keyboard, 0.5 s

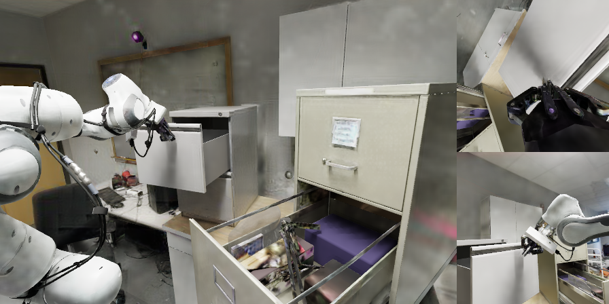R -247 173 968, 31 66 68, -26 -63 73, 10. Camera 768, -1 25 97, 100 4 0

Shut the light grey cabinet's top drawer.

> d29 w63 x1
